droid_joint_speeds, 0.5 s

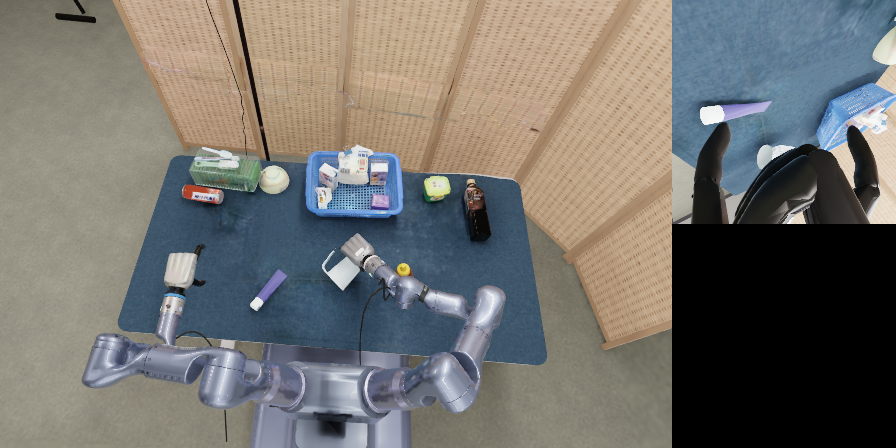R joints 48 -95 43 -104 2 43 -131, 419 -45 95, -19 16 -97, 71 71 -2, 63, tips -34 88 122, -50 138 136, -46 76 90, -56 72 72, -63 75 51. L joints -7 -66 -4 -94 82 82 4, 348 431 176, 41 -54 -73, 89 4 46, 96, tips 30 74 132, 43 155 135, 39 78 82, 46 79 64, 56 80 46. Camera -110 17 1359, 47 1 -88, 4 -100 2

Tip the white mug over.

[0.10, 0.15, -0.05, 0.30, 0.49, -0.37, 0.14, 0.80, 0.000, 0.000, 0.000, 0.000, 0.000, 0.000, 0.000, 0.000, 0.000, 0.000, 0.000, 0.000, 0.000, 0.000, 0.000, 0.00, 0.00, 0.00, 0.00, 0.00, 0.00, 0.00, 0.01, 0.000, 0.000, 0.000, 0.000, 0.000, 0.000, 0.000, 0.000, 0.000, 0.000, 0.000, 0.000, 0.000, 0.000, 0.000]
